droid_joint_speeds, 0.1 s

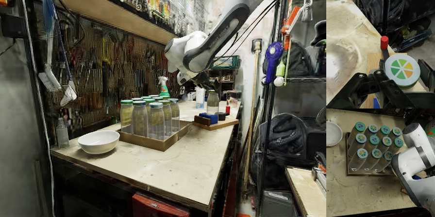R joints -11 17 -10 -106 -52 103 -58, 474 -382 188, -42 -70 -58, -86 51 0, 52. Camera 311 492 262, 46 -87 -19, -88 -47 -1

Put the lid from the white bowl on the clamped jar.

[0.00, -0.02, 0.00, -0.02, -0.02, 0.02, 0.04, 0.14]
